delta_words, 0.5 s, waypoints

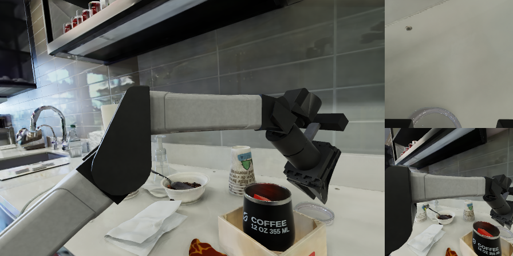R 265 209 403, 67 68 29, 39 1 -92, 21. Camera 272, -1 9 100, 100 7 0

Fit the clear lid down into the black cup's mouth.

R right 18 down 36 near 9 tipaway 0 open 1
